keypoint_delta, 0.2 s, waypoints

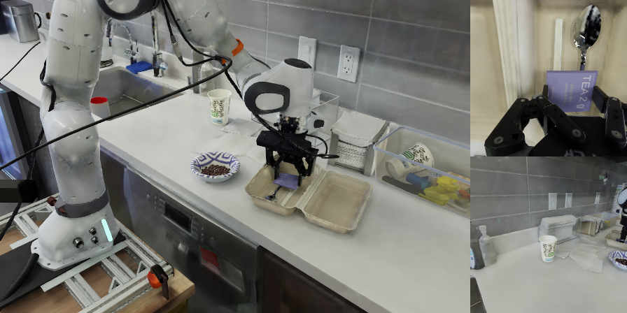R 150 658 992, 0 100 0, -88 0 48, 68. Camera 688, 0 50 86, 100 0 0

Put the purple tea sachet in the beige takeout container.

R500499499509500495491501505
